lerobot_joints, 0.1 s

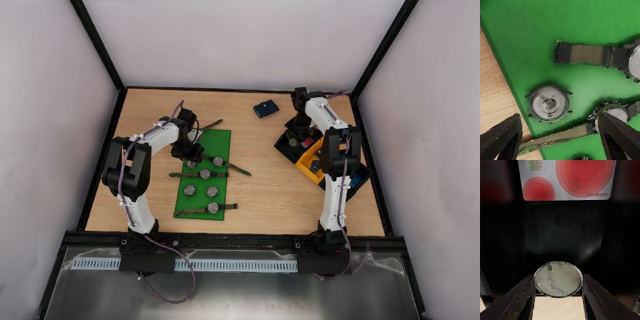R joints 10 124 104 -71 -1 56, 411 -229 77, -1 2 -100, -72 -69 -1, 39. L joints -16 103 69 -48 7 0, 327 186 56, 9 -14 -99, -31 -95 11, 64. Camera -203 19 972, 50 -2 -87, 1 -100 3
{"right_j1.pos": 9.8, "right_j2.pos": 124.4, "right_j3.pos": 104.4, "right_j4.pos": -70.6, "right_j5.pos": -1.0, "right_j6.pos": 56.4, "right_grip.pos": 42, "left_j1.pos": -16.2, "left_j2.pos": 103.3, "left_j3.pos": 68.7, "left_j4.pos": -48.1, "left_j5.pos": 6.8, "left_j6.pos": 0.2, "left_grip.pos": 69}

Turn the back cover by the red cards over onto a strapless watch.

{"right_j1.pos": 10.1, "right_j2.pos": 109.0, "right_j3.pos": 94.2, "right_j4.pos": -64.1, "right_j5.pos": -10.0, "right_j6.pos": 61.5, "right_grip.pos": 35, "left_j1.pos": -14.2, "left_j2.pos": 86.8, "left_j3.pos": 53.7, "left_j4.pos": -30.0, "left_j5.pos": 24.2, "left_j6.pos": -2.2, "left_grip.pos": 70}
